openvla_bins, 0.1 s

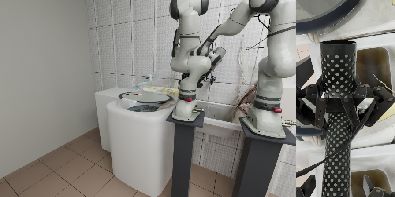R 430 -126 1242, -38 70 60, 67 -24 70, 80. L 357 -141 1302, 1 95 30, 68 -23 70, 50. Camera 513, -1 -95 -31

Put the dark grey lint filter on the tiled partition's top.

127 130 129 128 128 128 231 128 128 128 128 128 128 30
